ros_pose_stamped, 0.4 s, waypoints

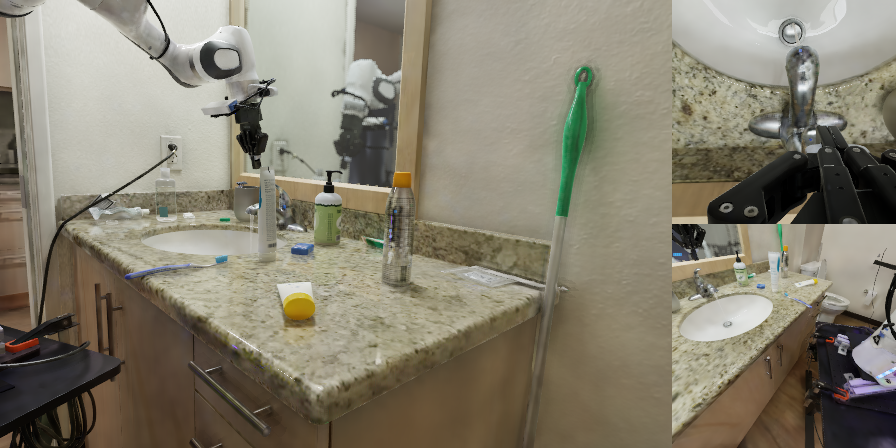R 731 -171 187, 19 -8 -98, 43 90 1, 0. Camera -280 -836 224, 91 38 -16, 39 -92 4
pose: {position: {x: 0.7308, y: -0.1707, z: 0.1872}, orientation: {x: 0.220, y: 0.970, z: -0.020, w: 0.102}}
gripper: {position: 0.0000}

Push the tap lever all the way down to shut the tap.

pose: {position: {x: 0.7539, y: -0.1842, z: 0.1817}, orientation: {x: 0.226, y: 0.968, z: -0.024, w: 0.103}}
